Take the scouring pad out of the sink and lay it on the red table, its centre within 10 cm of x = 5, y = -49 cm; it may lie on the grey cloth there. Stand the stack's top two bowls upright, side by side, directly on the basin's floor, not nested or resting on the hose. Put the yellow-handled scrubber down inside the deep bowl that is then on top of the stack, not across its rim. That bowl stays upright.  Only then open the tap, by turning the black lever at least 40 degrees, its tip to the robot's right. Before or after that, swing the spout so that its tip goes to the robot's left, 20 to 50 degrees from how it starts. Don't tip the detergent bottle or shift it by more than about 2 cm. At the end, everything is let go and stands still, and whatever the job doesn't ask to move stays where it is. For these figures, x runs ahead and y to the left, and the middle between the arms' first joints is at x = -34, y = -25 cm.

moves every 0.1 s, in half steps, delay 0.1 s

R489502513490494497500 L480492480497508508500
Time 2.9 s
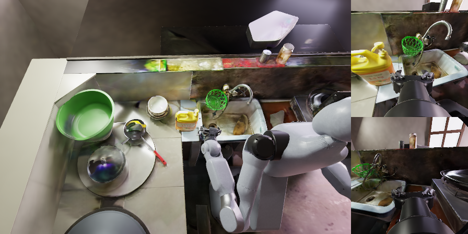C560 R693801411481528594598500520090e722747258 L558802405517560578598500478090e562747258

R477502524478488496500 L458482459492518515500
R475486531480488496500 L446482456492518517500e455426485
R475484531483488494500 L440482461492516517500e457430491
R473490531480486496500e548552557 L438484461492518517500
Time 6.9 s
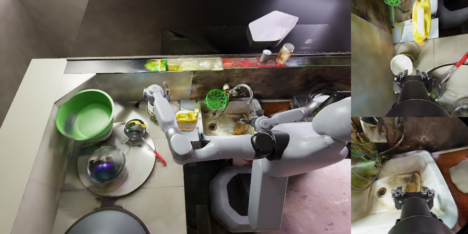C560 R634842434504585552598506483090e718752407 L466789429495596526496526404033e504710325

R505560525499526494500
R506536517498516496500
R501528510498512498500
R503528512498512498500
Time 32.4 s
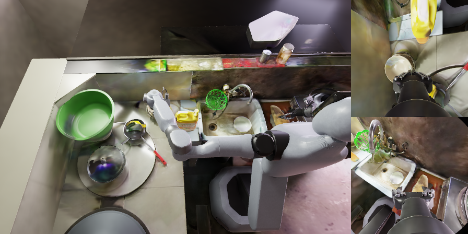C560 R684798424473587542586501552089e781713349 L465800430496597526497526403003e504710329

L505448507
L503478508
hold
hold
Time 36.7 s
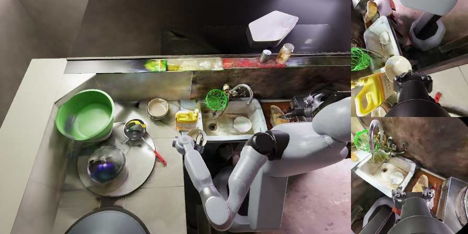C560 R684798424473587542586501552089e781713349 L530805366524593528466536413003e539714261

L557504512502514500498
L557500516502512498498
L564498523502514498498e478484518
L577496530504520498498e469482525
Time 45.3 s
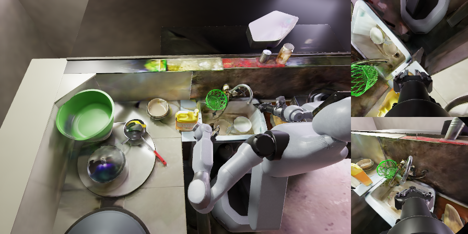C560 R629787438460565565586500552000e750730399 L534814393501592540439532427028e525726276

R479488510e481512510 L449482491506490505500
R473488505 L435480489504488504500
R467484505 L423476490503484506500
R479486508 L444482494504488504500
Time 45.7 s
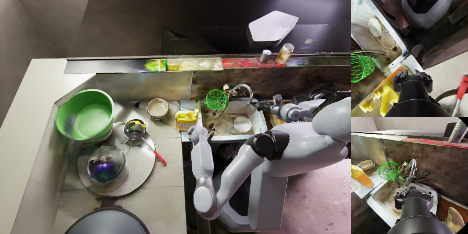C560 R625784439461565565586500552000e745731402 L525811392497591542444533424028e530725271

R480486502 L446484496504490504500e501482494
R474482499 L436480497504488504500e496478498
R466476496 L422478496501486506500
R478482500 L446484498502490504500
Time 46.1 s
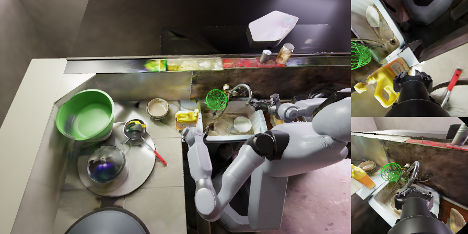C560 R620782438461566565586500552000e739732406 L512807391490589544450534420028e531723269

R478482502 L444484500502490504500
R476480501 L436482501504488504500
R468476501 L421478504504486504500e491488507
R478482502 L445484502502490502500e489484507
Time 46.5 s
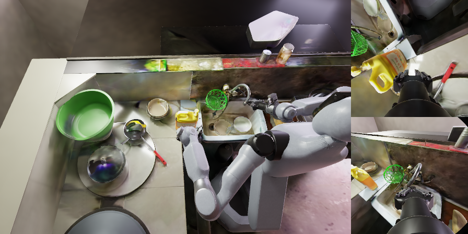C560 R615779437461565565586500552000e734731409 L500804392485588545456535417028e530723270

R479484504e478474516 L443484504502490504500
R475482505e474468519 L435484505504486504500
R471478505 L421482506503484506500
R481486506 L445488504502490504500
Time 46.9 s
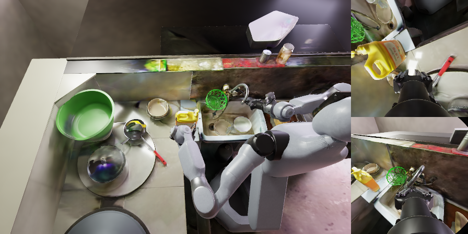C560 R611776437461565565586500552000e728727412 L488801393479587545462535415028e528722272

R481484506 L445488506504490502506
R479484506e478468514 L433488509506488503506
R473480507e474460517 L420488514508484503500
R481484508 L445492510504490502500e486494515
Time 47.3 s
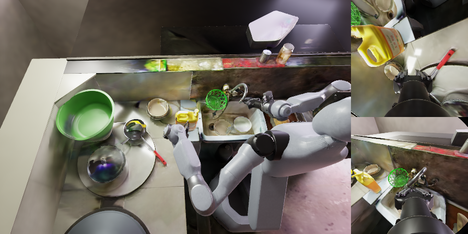C560 R606773437461565565586500552000e725725414 L476799395474585546468537413033e525723275

R508502505 L449494511504490502507e484494518
R530516501 L436494515506486503507
R542524498e546486485 L424496518508484501505
R529518495e529480491 L449500511504490500500
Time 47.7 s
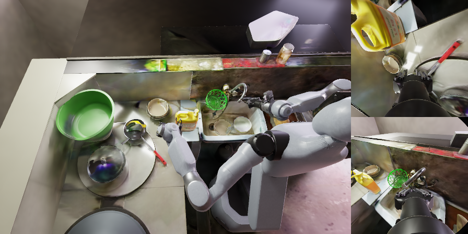C560 R610775437460565565586501552000e727722414 L465798398469583547475541412039e522723279

R530514503 L447500510504490502508
R532520505 L438500516506488503508
R540526506 L426500518506484501506
R528520501 L447500510504488500500
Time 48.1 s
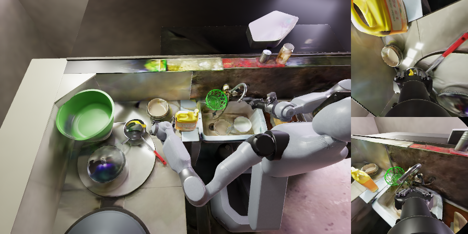C560 R616779439460564565586500552000e734720411 L453798401465581547482544412046e519724284

R522520518498490498500 L476500503
R518524538494478495500 L494502497
R522520561495482493500
R512510560496486496500
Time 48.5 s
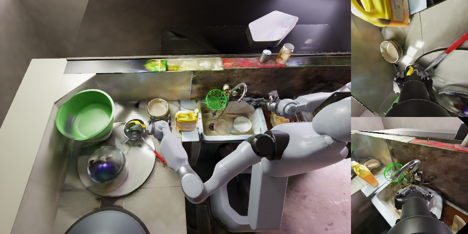C560 R618783442455567559580501561000e741719407 L450798402464580547483544412047e518724286

R505508547498488498500
R507504531
R505504525498496498500
R500504522498492498500
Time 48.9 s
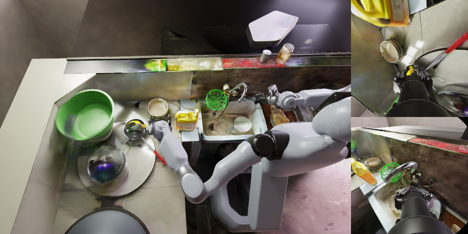C560 R618784449451569553574501567000e745716405 L450798402464580547483544412047e518724286

R503502528500494498500
R504504523
R504502519498498498500
R502502516498496498500
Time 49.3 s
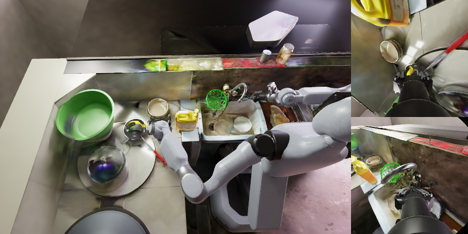C560 R618785453450570550571501570000e745714405 L450798402464580547483544412047e518724286

R502500518500496498500
R502502516500496498500e496474504
R501502512e493470505
R503500510
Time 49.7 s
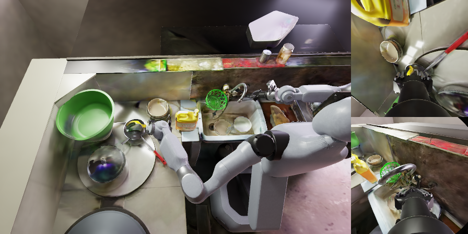C560 R618785455449571549569500572000e745712405 L450798402464580547483544412047e518724286

R502502504
hold
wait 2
L486522515498500496500
L473542529499498490500
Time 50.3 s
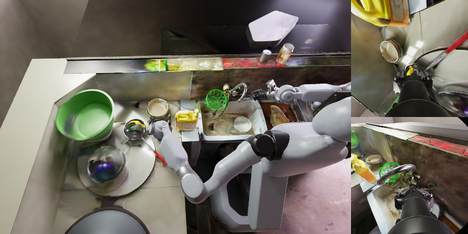C560 R618785456449571549569500572000e744711406 L449799402464580547484544412047e517724287

L475548531499498492500
L478544522
L484540518
L486538519
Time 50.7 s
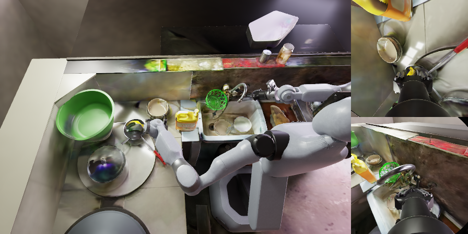C560 R619785456449571549569500572000e744711406 L444808408466582547486545412047e512723296

L493522509500500498482
L498510500498500498482
L500502500500500498486
hold
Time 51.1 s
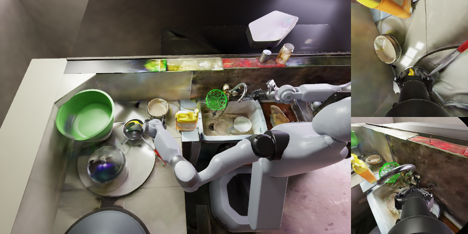C560 R619785456449571549569500572000e744711406 L443810409467582547486545412031e511722299

hold
L504502500
hold
L504500504500500500485
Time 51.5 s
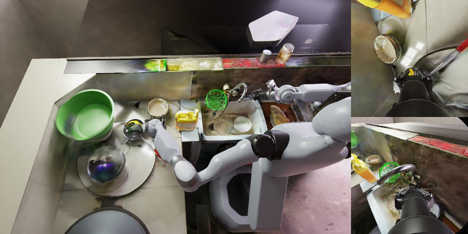C560 R619785456449571549569500572000e744711406 L443810410467582547486545412029e511722299

L503498508500500500485
L503494510500500500475
L501494510500500500483
L499496506500500500491
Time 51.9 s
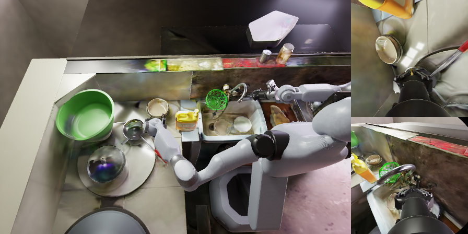C560 R619785456449571549569500572000e744711406 L444810411467582547486545412008e511722299

L500496504500500502494
L498474500498498502495
L500450500498500500495
L498432504
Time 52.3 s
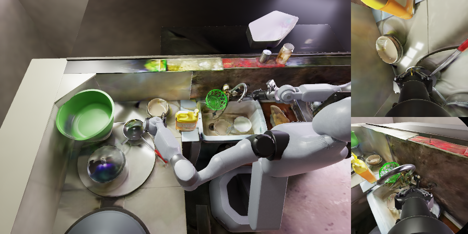C560 R619785456449571549569500572000e744711406 L444807411467583546486544411006e511722299

L498432502
L498458502
L500482504
hold
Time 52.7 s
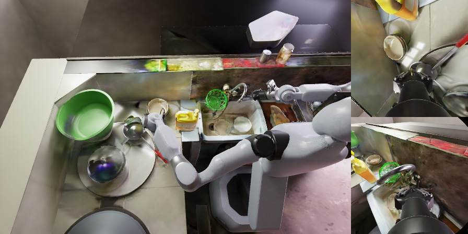C560 R619785456449571549569500572000e744711406 L444797412467582547486545412006e511722299

hold
L516492522497494490495
L534486544494488479495
L536476562494490481495
L532478556494490479495
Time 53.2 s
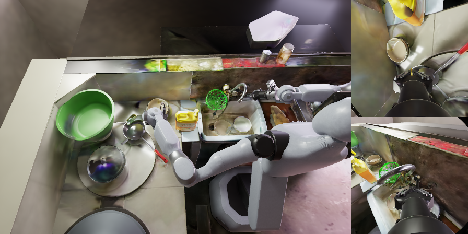C560 R619785456449571549569500572000e744711406 L450795419475587542496542410006e508720306

L534482556492490477495
L531484552492490479495
L531486552492488479495
L533490552490486477495
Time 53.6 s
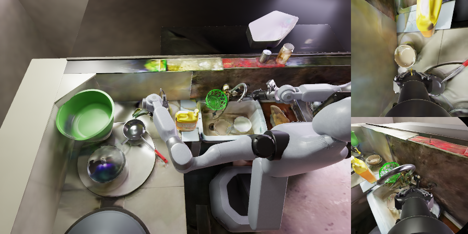C560 R619785456449571549569500572000e744711406 L458792430487592536510537408006e505714320

L529492551492490481495
L529494549492490481495
L531502548490486477495
L529500547490488479495
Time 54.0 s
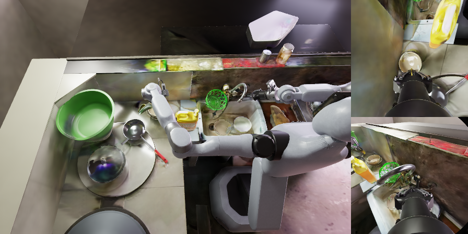C560 R619785456449571549569500572000e744711406 L467790442501595531523530407006e504708336

L527502545490488481495
L529506547490488479495
L527506547490490481495
L522520543490488481495
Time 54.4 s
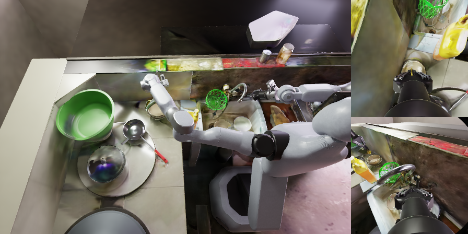C560 R619785456449571549569500572000e744711406 L475790452514596525533520408006e507704354

L522534543492488479495
L509528525495492489495
L495542508
L492560499
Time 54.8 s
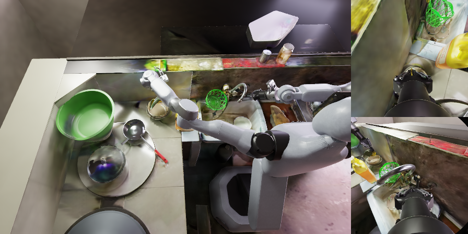C560 R619785456449571549569500572000e744711406 L478796458521595524540514409006e512706367

L500554498
L500540498
L498538502e510510519
L500526500498500500525e508506517
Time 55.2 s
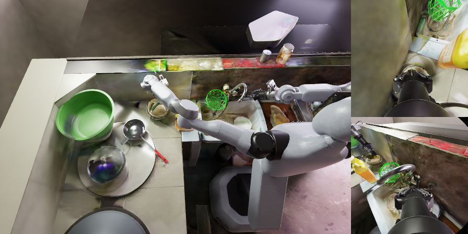C560 R619785456449571549569500572000e744711406 L478805458522595524540514409006e512709369

L495512493496500502525
L494500497500500500521
L498500500500500500506
hold
